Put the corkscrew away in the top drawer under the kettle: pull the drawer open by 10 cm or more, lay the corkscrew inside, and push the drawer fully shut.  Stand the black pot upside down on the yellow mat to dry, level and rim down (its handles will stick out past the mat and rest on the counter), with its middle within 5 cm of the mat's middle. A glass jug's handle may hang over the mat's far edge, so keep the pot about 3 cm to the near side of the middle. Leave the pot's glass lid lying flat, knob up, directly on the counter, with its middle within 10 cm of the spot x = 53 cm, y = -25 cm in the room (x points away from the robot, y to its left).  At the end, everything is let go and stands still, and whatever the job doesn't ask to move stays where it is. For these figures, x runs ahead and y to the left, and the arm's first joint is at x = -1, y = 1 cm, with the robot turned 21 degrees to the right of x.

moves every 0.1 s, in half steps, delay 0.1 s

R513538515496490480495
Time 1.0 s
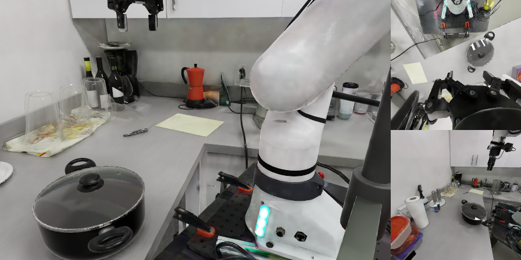C523 R469513418498600500441499419087e570448355

R525574532492478461495
R534608547487468445490
R535622557484464434495
R536624566484464432489
R536618572484464430494
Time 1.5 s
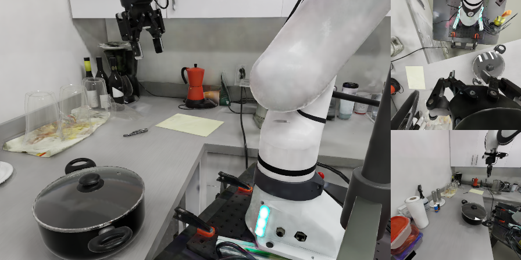C523 R476532424528596497456510411076e558445363

R541608578488466437488
R547602583491468441494
R558594588497474447489
R568586593502478456495
R573578597507482465489
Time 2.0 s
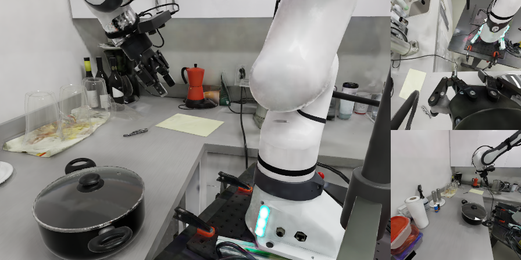C523 R487554437561579503479519404060e537444378

R577576598511484473494
R587574596514488481490
R594572595517490486500
R598568593523494492492
R600564592526496496500
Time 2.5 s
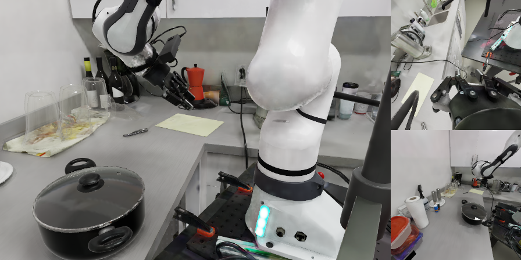C523 R504568455571569515491530405049e530447386

R602562590528496501491
R602562590528498503495
R602562588528498503491
R602562588528498503500
R601564586528498503493
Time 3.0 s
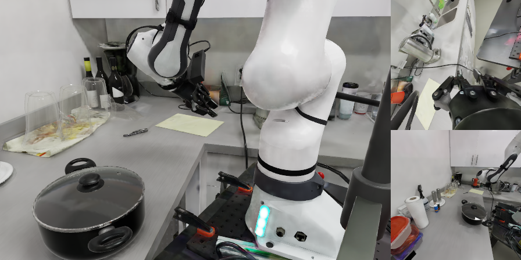C523 R523579473571565529494546412035e530448393

R601566582528498505500
R600572571526498506494
R601576562523496508500
R600582545521496510495
R600584531519496512500
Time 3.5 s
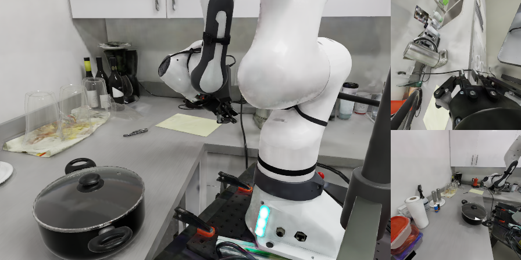C523 R543591486568560541495560420028e529452403

R597586517517496516500
R594588507514496517500
R593588499512496517500
R591590492510496517500
R589590490508496519500
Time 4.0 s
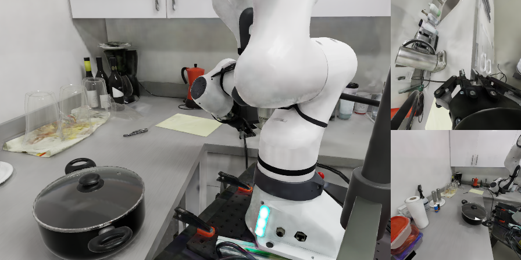C523 R562606488561561550493567426026e529459415

R587592490508496519500
R589592494508496519500
R589594498508496519500
R590596500508496519500
R590596500510496519500
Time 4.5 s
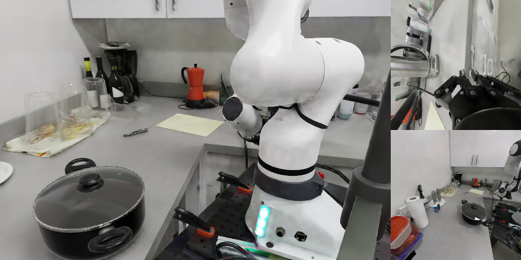C523 R580621484553564556489570430026e533469427

R588596502510496519495
R586598502510496519495
R558574505509498515500
R531550509505500511500
R505528513503500506500
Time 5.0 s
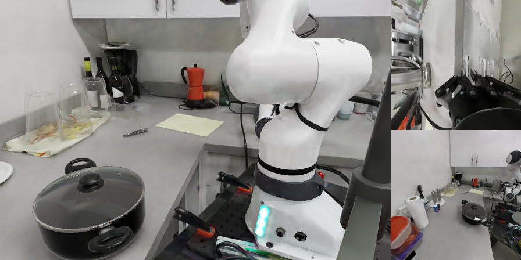C523 R595635481547565560485573433020e540479437

R492512517504498504500
R491506515
R495504512
R499504508
R502504504
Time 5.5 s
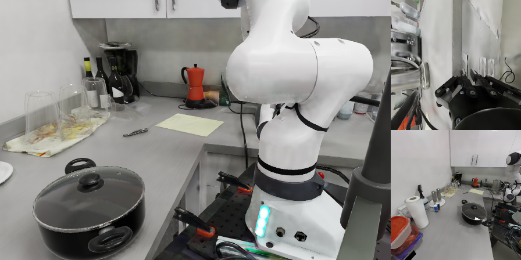C523 R594636483545565561485573434020e541481439

R504504502
R504502500
hold
hold
hold
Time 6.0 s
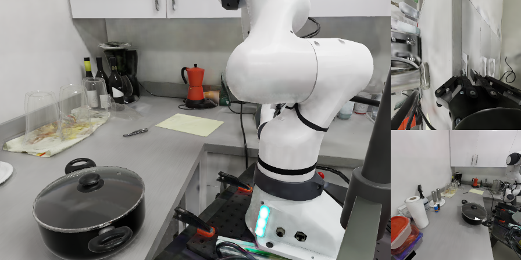C523 R594637484545565561484574434020e542482439

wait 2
R500504502
R502510504
R504512504
R506516505
R506518505
R506518505
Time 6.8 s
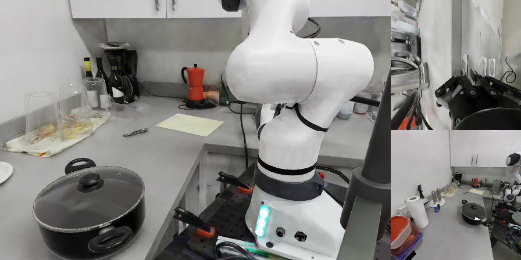C523 R594638484545565562484574434020e542483440

R505518507
R505520507
R505516507
R507516507
R507516509
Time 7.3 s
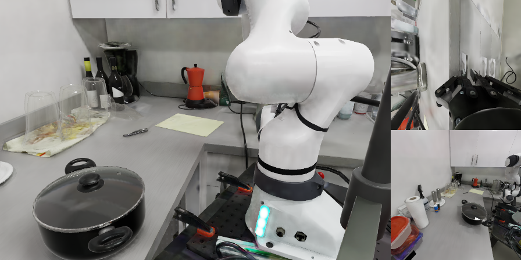C523 R595641485545565561485574434020e542486442

R507514509
R507516511
R509516511
R507514509
R509516509
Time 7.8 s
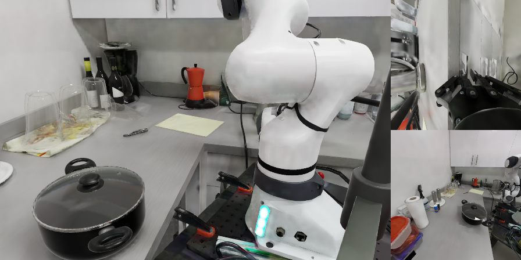C523 R597643487545564562485574434020e543488443

R509516511
R507514509
R507516511
R507516511
R507514511
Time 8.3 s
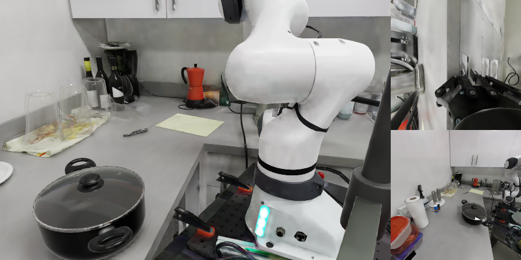C523 R598645488545564562485574434020e544490444

R505510511498500502480
R505506511500500502480
R503504510500500502483
R502506502498500502490
R502506502498500502490
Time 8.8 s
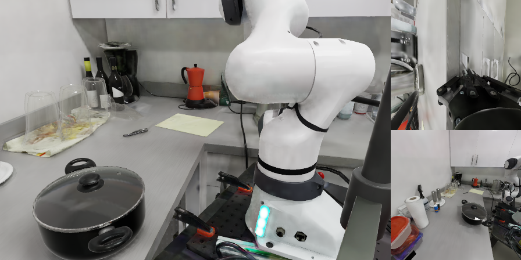C523 R598645489545564562485574435010e545491444

R500500500500500500490
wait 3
R496502482490500503490
R491502463482500504490
R487504445471500507490
R483506426463500509490
R478506412457500510490
R477508401455500510490e532464481
R476510395453500510491e538466481
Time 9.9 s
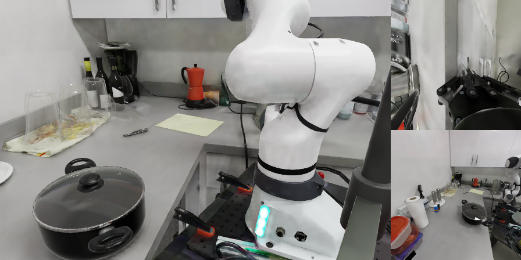C523 R597645484542574553482564425010e546488443

R474510391453500510491
R474512389455502510491
R474514387455502510491e537482487
R479514406465502507491e533488491
R483514424473502506492
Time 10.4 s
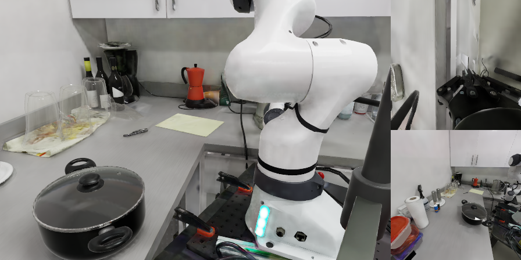C523 R595645474538585537480547414009e551484440

R486514438482502504492
R489514449486502503492
R490514453486502501492
R490514453488502501492
R490514453488502501492
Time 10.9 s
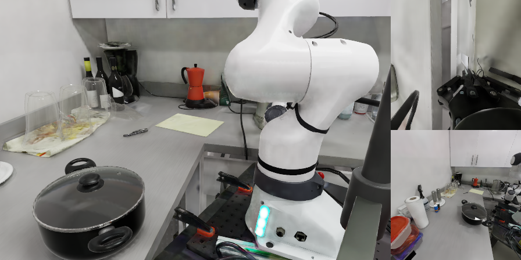C523 R594645472537586535480544413008e554482440

R490514453488502501492
R489514447488502501492
R487514441488502501492
R487514441488502501492
R487514441488502501492e520498496
R492510461488502501514e527496494
R496506482488502501511
R497476484486502503512
R499442490486502503500
